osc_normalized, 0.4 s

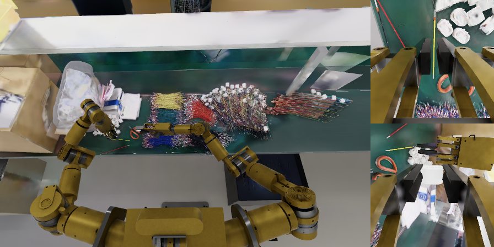R 484 238 190, 20 91 -37, 2 38 93, 28. L 500 432 70, 0 0 -100, 100 -8 0, 8. Camera -14 -48 1226, 46 2 -89, -1 -100 -2

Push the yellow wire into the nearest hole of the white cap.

[0.000, 0.000, 0.000, 0.000, 0.000, 0.000, 1.00, 0.001, -0.031, -0.181, -0.002, -0.003, -0.025, 0.81]
